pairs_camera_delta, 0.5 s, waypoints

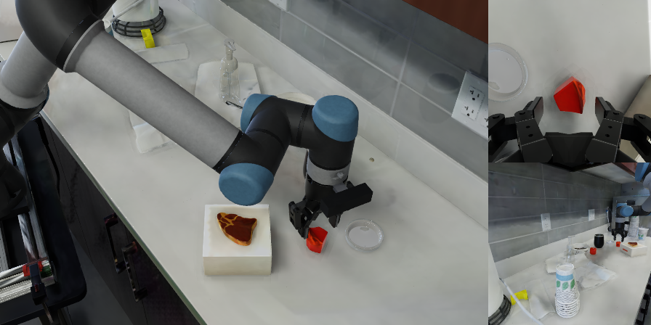R 149 126 1107, -1 71 70, -90 30 -31, 59. Camera 925, 0 -71 -70

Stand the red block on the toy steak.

position x=-1 y=+19 z=+19 rotation rx=+0.0 ry=+0.1 rz=+0.1
